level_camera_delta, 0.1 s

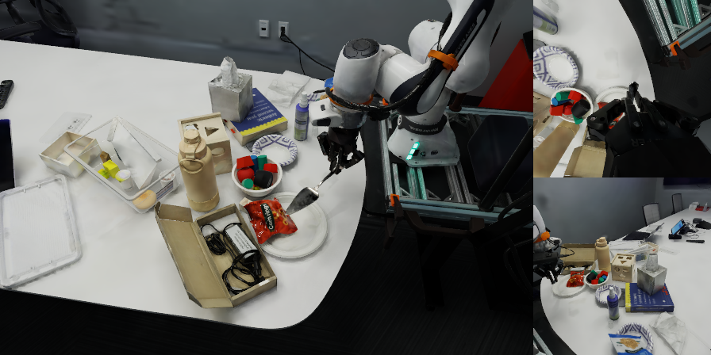R 184 693 657, 0 100 0, 72 0 -69, 16. Camera 857, 0 74 67, 100 0 0

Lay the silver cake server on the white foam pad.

R497493515500501501484
